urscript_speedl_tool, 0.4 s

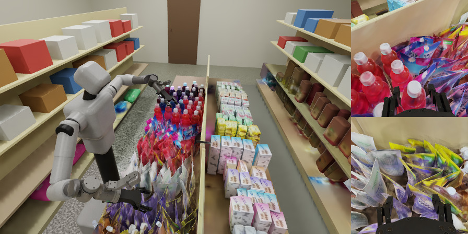R -113 737 467, 80 57 18, 21 1 -98, 72. L -11 683 1204, 65 48 -59, -67 0 -74, 54. Camera 974, 0 55 83, 100 0 0

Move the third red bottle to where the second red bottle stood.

speedl(in_tool([0.000, 0.000, 0.000, 0.00, 0.00, 0.00]), a=5) # right
rq_move(0) # right
speedl(in_tool([-0.016, 0.000, 0.023, 0.00, 0.00, 0.00]), a=5) # left
rq_move(60) # left
